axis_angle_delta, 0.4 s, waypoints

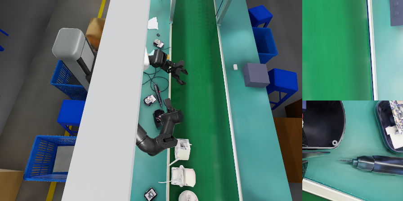R 299 -80 54, -21 31 -93, 91 42 -6, 18. L 481 223 138, 80 -14 -58, -17 -99 1, 92. Camera 214 -514 1368, -3 39 -92, 100 7 0

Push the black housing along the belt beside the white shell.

right position: 0.0 -0.1 1.1; rotation: 0.63 0.76 0.16 0.3; gripper: 0.0
